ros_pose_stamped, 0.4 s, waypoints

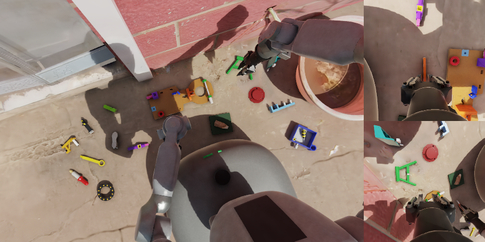R 496 -231 161, -4 30 -95, -86 48 19, 31. L 342 116 8, 0 -1 -100, 100 6 0, 22. Camera 312 99 1142, 5 -2 -100, -32 -95 0
right_pose: {position: {x: 0.4956, y: -0.2310, z: 0.1610}, orientation: {x: -0.491, y: 0.858, z: 0.142, w: 0.056}}
right_gripper: {position: 0.0313}
left_pose: {position: {x: 0.3423, y: 0.1157, z: 0.0084}, orientation: {x: 0.684, y: 0.730, z: -0.003, w: 0.005}}
left_gripper: {position: 0.0217}

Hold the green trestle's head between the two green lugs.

right_pose: {position: {x: 0.5101, y: -0.3342, z: 0.0802}, orientation: {x: -0.473, y: 0.873, z: 0.049, w: 0.111}}
right_gripper: {position: 0.0276}
left_pose: {position: {x: 0.3422, y: 0.1156, z: 0.0084}, orientation: {x: 0.684, y: 0.730, z: -0.003, w: 0.005}}
left_gripper: {position: 0.0218}
